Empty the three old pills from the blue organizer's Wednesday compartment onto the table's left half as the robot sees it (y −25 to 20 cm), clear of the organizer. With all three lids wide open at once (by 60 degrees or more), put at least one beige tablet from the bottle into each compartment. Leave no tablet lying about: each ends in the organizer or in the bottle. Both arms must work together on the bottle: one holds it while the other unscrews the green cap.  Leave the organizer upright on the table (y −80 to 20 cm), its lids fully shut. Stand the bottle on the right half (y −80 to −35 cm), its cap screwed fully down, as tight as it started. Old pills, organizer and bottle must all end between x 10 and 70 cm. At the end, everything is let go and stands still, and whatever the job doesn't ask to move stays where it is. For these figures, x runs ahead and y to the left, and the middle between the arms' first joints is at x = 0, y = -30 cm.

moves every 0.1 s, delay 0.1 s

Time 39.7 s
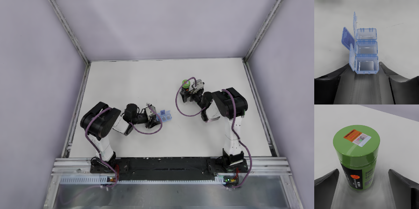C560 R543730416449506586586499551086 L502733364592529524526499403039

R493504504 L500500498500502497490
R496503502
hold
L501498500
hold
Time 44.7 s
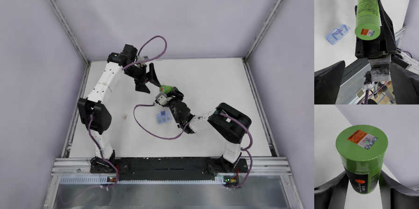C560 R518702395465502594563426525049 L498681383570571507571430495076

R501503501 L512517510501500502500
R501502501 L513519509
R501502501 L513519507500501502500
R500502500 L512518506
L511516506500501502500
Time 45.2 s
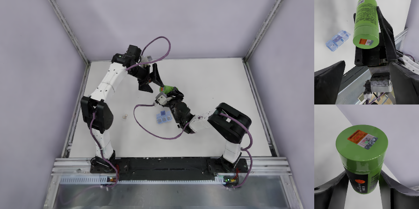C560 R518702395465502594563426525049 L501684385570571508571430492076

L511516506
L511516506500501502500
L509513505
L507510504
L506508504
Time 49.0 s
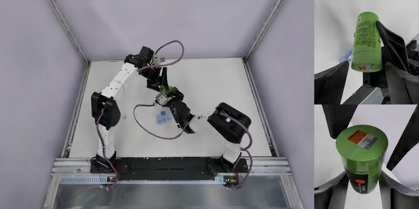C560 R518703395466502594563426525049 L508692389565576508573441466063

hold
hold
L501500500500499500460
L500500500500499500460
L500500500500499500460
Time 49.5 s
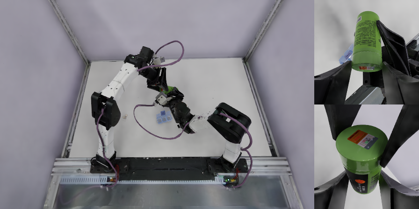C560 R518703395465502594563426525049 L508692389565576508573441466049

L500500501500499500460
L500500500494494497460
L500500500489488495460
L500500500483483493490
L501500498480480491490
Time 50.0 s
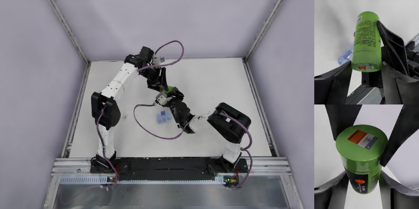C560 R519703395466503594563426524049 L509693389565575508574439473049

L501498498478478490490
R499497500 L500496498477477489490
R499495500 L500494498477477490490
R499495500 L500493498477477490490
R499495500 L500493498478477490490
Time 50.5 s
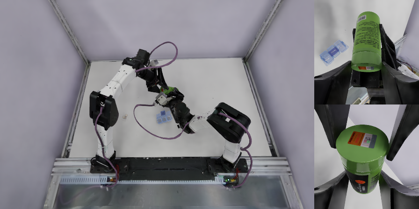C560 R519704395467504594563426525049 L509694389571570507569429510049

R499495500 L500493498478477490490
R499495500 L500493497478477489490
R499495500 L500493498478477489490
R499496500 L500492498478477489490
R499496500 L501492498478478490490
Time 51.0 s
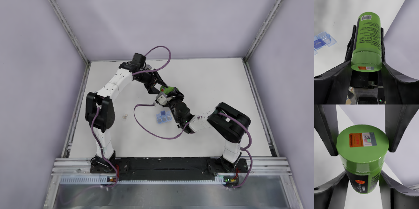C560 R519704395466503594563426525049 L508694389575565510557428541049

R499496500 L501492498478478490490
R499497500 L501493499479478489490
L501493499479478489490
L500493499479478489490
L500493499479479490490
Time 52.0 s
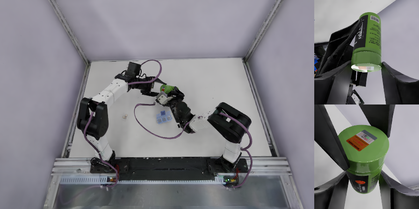C560 R519702396466501594564427523049 L508691389580558518519448583049

R500504500 L476474489502502500490
R500505500 L468467486507507502490
R500506492491502503490 L466464485513513504490
R499507485484503507490 L467463484518517505490
R497508478478504510490 L474469479519521505490
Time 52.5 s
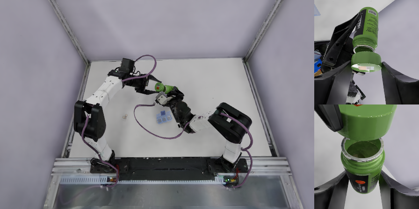C560 R518701393464505593564429529049 L498683388577561518528441576049

R496508475474504511490 L479476475520523505490
R497514475471505511490 L483485475520523504490
R499521474469506509490 L485493478520522504490
R501526472468506508490 L489499480521521503490
R501527471468506508490 L492501483523520502490
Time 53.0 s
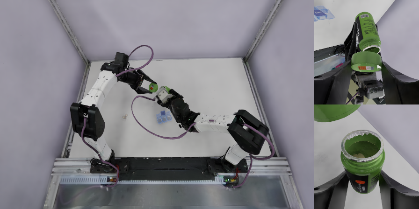C560 R514699385463525589574450545049 L494682383576564513550430552049

R501525470468506508490 L493503486524520502490
R500522469468506508490 L493505485525519502490
R498519468468505509490 L494508485525519503490
R498518467468505509490 L495509486526519503490
R499518465469505509490 L496509488527520503490
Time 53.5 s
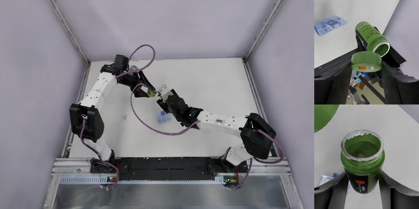C560 R512702376460547579581477554049 L491686379576564512561424523049

R499518465469505509490 L496510489528519503490
R499516465469505509490 L497511489528519504490
R498514465469505509490 L498511489528520504490
R499511466469505509490 L498509490529520504490
R499510465469505509490 L497510492529519504490
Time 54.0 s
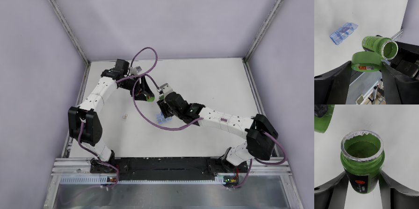C560 R509705364454564561582505556049 L490692375575565513566426488049

R499509466469505510490 L497511491528519504490
R500508468470506510490 L497511492528519504490
R500507469470506509490 L498511492528519503490
R499506469470506509490 L497511492528519503490
R498505469469505509490 L497511493528519503490
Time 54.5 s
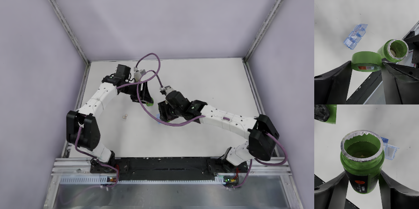C560 R507706355447573543582530550049 L489697372575565514564435459049

R497507470469505509490 L498510494529520504490
R497511472469505507490 L499511494529520504490
R495515473468505505490 L499511493529520504490
R495525476467504502490 L498511494528519504490
R495533478466504498490 L498511495528519503490
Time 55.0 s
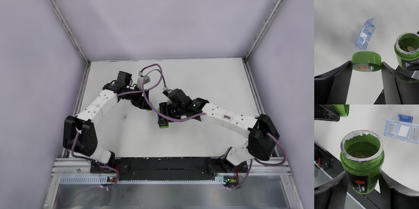C560 R504707346439576522577552535049 L488703368574565516555454431049

R498529484473503497490 L499506498522514502490
R498525487475503496490 L499506498520513502490
R499520489477503497490 L500504498519512501490
R498521491477503496490 L500505496518512501490
R501521491480502495490 L500503496515510501490
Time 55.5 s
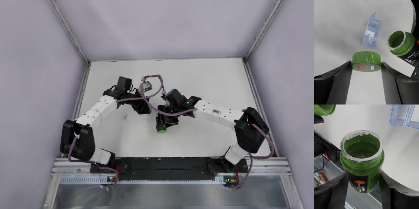C560 R502715343439579504578559521049 L487707367574564518545471415049

R503519491481502495490 L501502498514509501490
R504515492482502496490 L501502498513508501490
R504515494482502496490 L500503496512508501490
R504517494482502495490 L500503496512508500490
R504518493481502494490 L500503496512507500490
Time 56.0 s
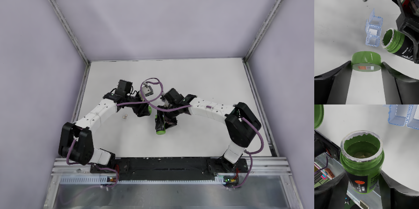C560 R501719343439579494578561514049 L486709366574564519538482409049

R505516492482502494490 L500503496511507500490
R506512491485502495490 L501501497508505500490
R507509491488502495490 L501498499506504499490
R507507491489502495490 L501498499505503499490
R507507491490502495490 L501498498504502499490
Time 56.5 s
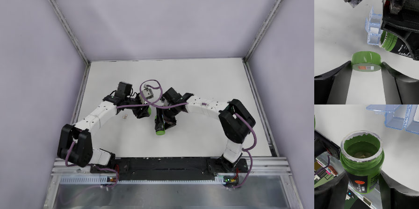C560 R500721343440579489579561510049 L486710366575564519534488407049

R506507492490502495490 L502498498503502499490
R506507493491502495490 L501498498502501499490
R505506495493501496490 L501499498
R504503496496501498490
R502500498
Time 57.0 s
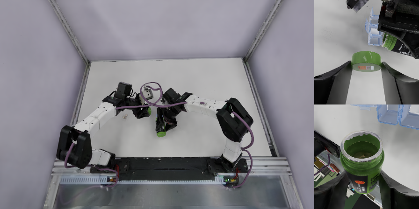C560 R502723341443581483581558504049 L486710365575563520533491406049

hold
hold
hold
R500499501495499500490
R500498502489498499490
R500497503484497499490
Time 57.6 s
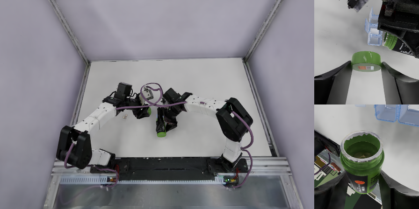C560 R502722342443580480581558501049 L486710365575563520533491406049

R501498502481496499490
R503500496485496499490
R504499492489496499490
R504498490494497500490
R502498492497497500490
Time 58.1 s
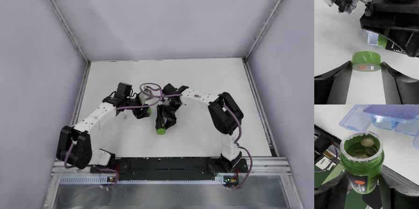C560 R502721343444576467582556492049 L486710365575563520533491406049

R501500495499497500490
R501500496
R500500497
R500501498
R499501498
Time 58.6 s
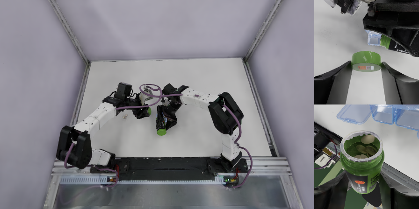C560 R502721343445576466582557493049 L486710365575563520533491406049

R499502498
hold
hold
hold
hold
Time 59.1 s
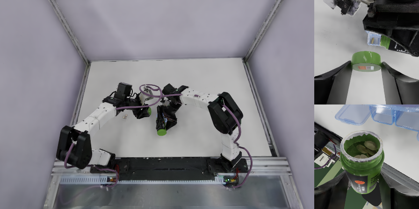C560 R502721343445576465582556493049 L486709365575563520533491406049

hold
hold
R505500501506501501490
R509501500513501501490
R514501501511500501490
R516498503508500500490
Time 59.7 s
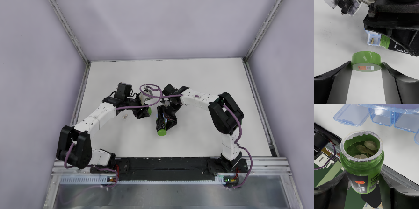C560 R504722342445577468582557495049 L486709365575563520533491406049

R513496507505500501490
R514500505
R515500505501501499490
R514497504493501498490
R512495503484500497490
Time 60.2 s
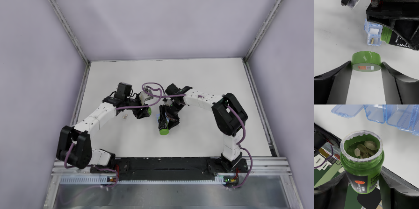C560 R506721344444577469581558497049 L486709365575563520533491406049

R509495502485500498490
R506497500489500498490
R508497493494499499490
R505494493496499500490
R503495496
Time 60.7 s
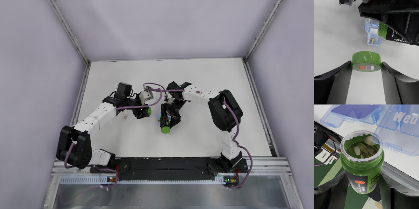C560 R508721345445574461582556490049 L486709365575563520533491406049

R503496498
R502497499
R502497500
R501498501
R501498501
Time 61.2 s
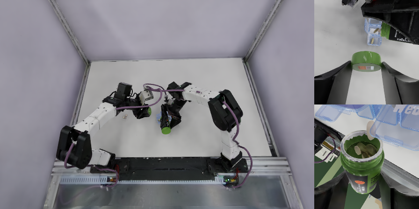C560 R508720344445573459582556490049 L486709365575563520533491406049

hold
hold
hold
hold
hold
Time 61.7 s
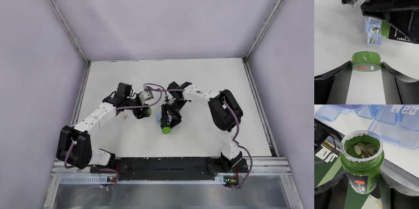C560 R508720344445573459582556490049 L486709365575563520533491406049

hold
R504499500507500500490
R508499499514500501490
R512500500512500500490
R515504501508500499490
R513510505503500497490
R515516505500501496490
R514516502498500495490
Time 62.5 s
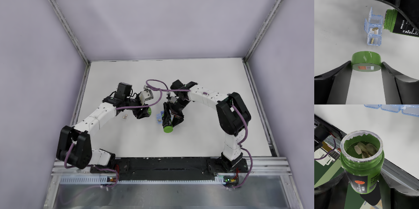C560 R511716346442574467580560495049 L486709365575563520533491406049

R512515500491499495490
R511513500485499494490
R508512500484499494490
R504509499487499496490
R503506495492499497490
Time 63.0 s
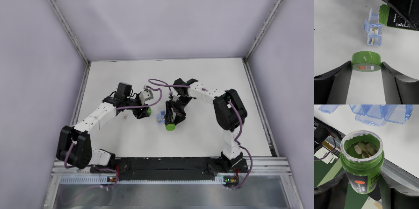C560 R514718348444573460582556488049 L486709365575563520533491406049

R501504494494499498490
R501505495496499499490
R500506497496499499490
R500506497497499499490
R500506498
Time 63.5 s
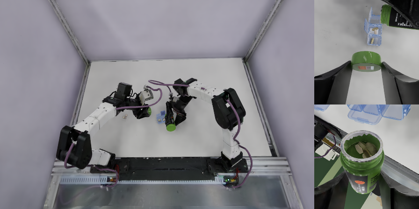C560 R514718347445572457582556487049 L486709365575563520533491406049

R500503499
hold
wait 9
R500499501497500499490
R500497502494500499490
R500497501494500499490
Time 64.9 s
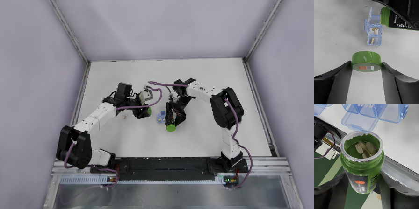C560 R514719347446571455583555486049 L486709365575563520533491406049

R501498499495500500490
R503498497497501500490
R503498498
R503499499
R503499500
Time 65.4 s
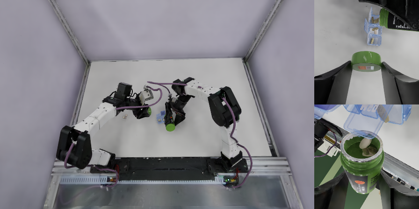C560 R514718347446570453583554485049 L486709365575563520533491406049

R503500499
R503500499
R502500498
R502500498
R501500497
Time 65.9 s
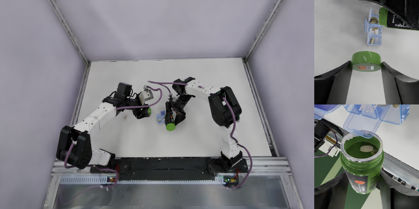C560 R514718348445569453582554484049 L486709365575563520533491406049

R501500498
hold
hold
R500498501
hold
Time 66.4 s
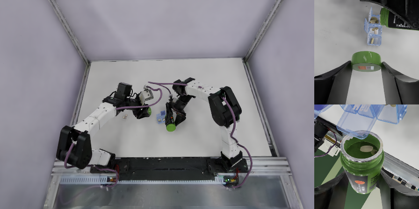C560 R515719347446569452583554484049 L486709365575563520533491406049

R500500498509500501490
R500502497516500501490
R499502496524500502490
R496503502529500502490
R493504505532500501490
R492505508532500500490
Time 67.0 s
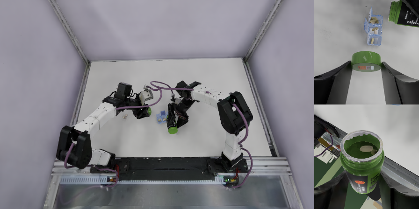C560 R517717342443576469580559497049 L486709365575563520533491406049

R491501513532501500490 L500494503494496498490
R490496516533502500490 L500488505488491497490
R489490518533502501490 L500482507482486496490
R489486518533503501490 L501478509479484495490
R489484521533503501490 L499478509477482494490
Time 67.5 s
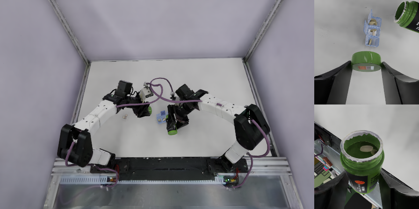C560 R516713341441581492579559517049 L488706366575563519539480410049

R490484523533503500490 L497480508475481494490
R491487527532503498490 L497481507474481495490
R492490531532503496490 L497480506474481495490
R494493536533503494490 L498479506474481495490
R496496540533502492490 L497480506474481494490
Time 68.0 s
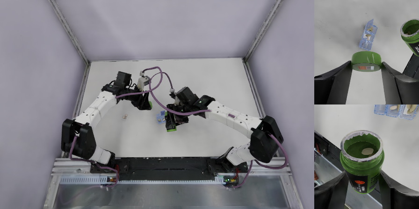C560 R515708344442580516580550534049 L488699370575564517555456429049

R497497543534501490490 L497480506474481494490
R497496546534501489490 L497480506474481494490
R497494547535500489490 L497479506474481495490
R497493548535500489490 L497478506474481494490
R497493550535500489490 L497478506474481494490
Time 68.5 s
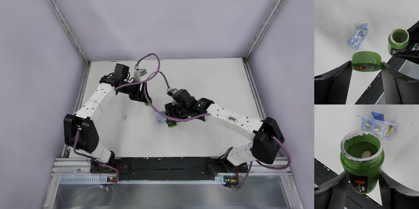C560 R516708353451579538583528549049 L488692373575565515564437456049

R498493549535501488490 L497479506474481494490
R498494549535501488490 L497479506474481495490
R498494548535501488490 L498479506474481495490
R497493548535501488490 L497479507474481495490
R497491548535502488490 L497479507474481494490
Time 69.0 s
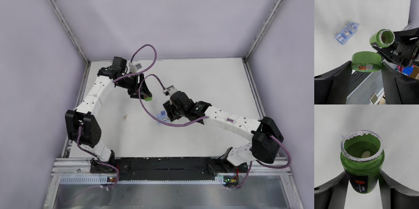C560 R518709363460570559582499557049 L488685375575565513566426489049

R496488548535502488490 L497478507474481494490
R497486548536502489490 L497478507474481494490
R497485547536502489490 L498478507474481494490
R498483546536503490490 L498480507474481494490
R497480545536503491490 L500485507474480494490
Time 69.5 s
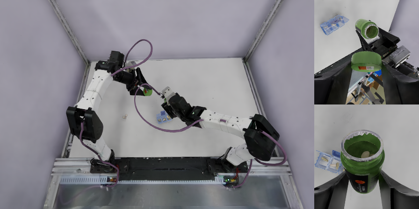C560 R520711375466555576576469557049 L488677378576564512561424523049

R497478544536503491490 L503490508474480493490
R498476543536503492490 L507497510475480493490
R499475543536503492490 L511503512476479492490
R500473540536504493490 L516513515477479491490
R501471539535504494490 L521521515478479491490
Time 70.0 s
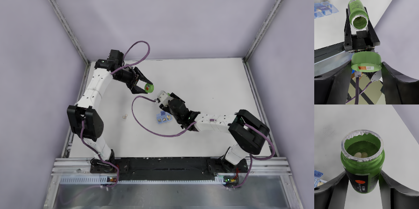C560 R519711385467535588565441548049 L490677381577562512547432556049

R503468534532505497490 L523519515481480491490
R503467528527506499490 L524512515486482491490
R502467522523506502490 L520506515490485492490
R503472516518507503490 L512499513495489494490
R504478512513507504490 L509497511497490495490
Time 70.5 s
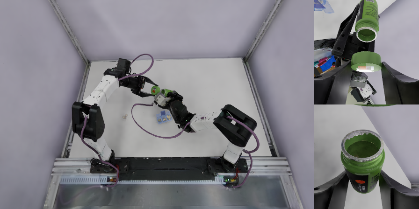C560 R517707393466516593558426534049 L498686385579560514528444578049

R506482509510507505490 L508498509498492496490
R506485508508507505490 L508502506497493497490
R507487508507508505490 L508501505498493497490
R507489507506508505490 L507501505498493497490
R506490507505507505490 L506503505498493498490
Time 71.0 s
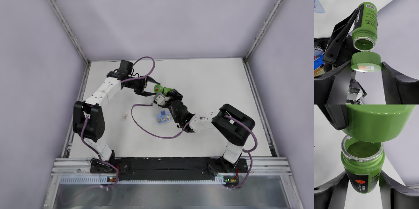C560 R518706394468513594558425531049 L501688386580558515522448583049

R504489505505505505490 L505501506498493498490
R502488504505503505490 L503498506500495499490
R499489503504502504490 L501498505501496500490
R498492502502500503490 L499498504502497500490
R497497501 L499499503502497501490
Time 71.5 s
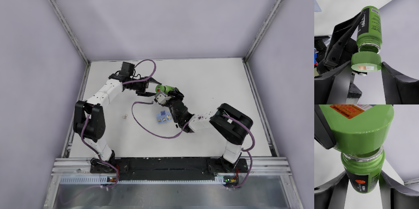C560 R520703395472507596563426524049 L502689387581556516517450585049

R497498501 L499499503502498501490
R497498501 L499500502502498501490
R497498501 L499499501502498501490
R497498500
R497499500 L499497500
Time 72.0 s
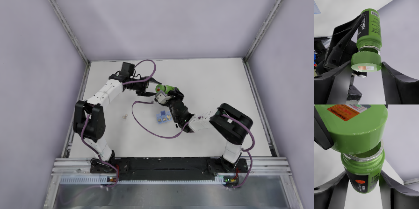C560 R520703395472507596563426524049 L502690387580557518516451585049

R498499500 L499495500
L500496500
hold
hold
hold
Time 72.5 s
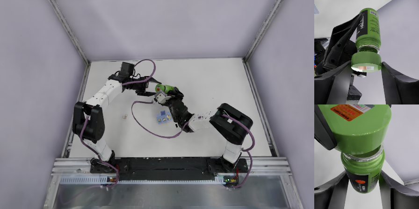C560 R519703395472507596563426524049 L502689387580557520516449584049

hold
hold
hold
L505509502
L509515504
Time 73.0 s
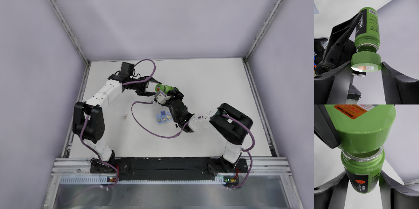C560 R519703395471508595562426525049 L502689387580556520516449584049

L509516504
L509518506
L509520508
L509523509497499502490
L509524507496499502490
